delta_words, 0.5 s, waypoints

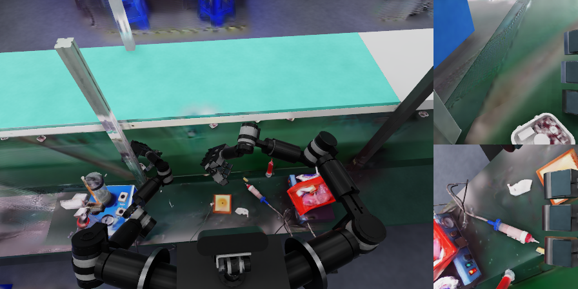R 31 1114 532, 68 62 -40, 7 -60 -80, 40, tips -112 -65 131, -108 -111 133, -84 -130 132, -60 -148 125. L -467 1354 732, -37 64 -67, -91 -11 40, 78, tips -112 54 138, -131 140 137, -107 161 136, -83 180 129. Camera 1380, -1 84 55, 100 1 0

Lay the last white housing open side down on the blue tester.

R right 0 close 1t500500500i501501500m500500500r500500500 L left 4 down 12 away 4 tipaway 0 close 22t502504498i514483496m514482499r513482499
